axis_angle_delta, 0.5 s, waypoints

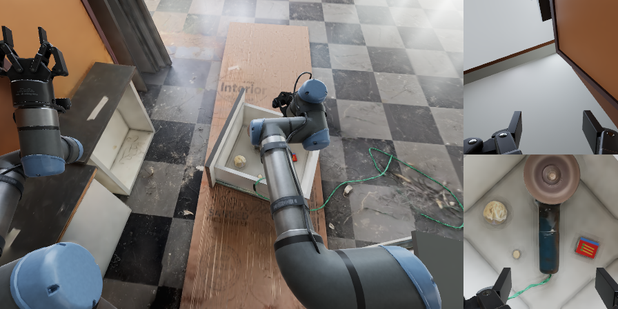R 813 -216 309, 17 11 -98, 56 -83 0, 81. L 695 437 779, 82 18 55, -31 94 16, 61. Camera 256 -72 1091, 49 5 -87, 11 -99 0

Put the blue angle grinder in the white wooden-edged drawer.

done
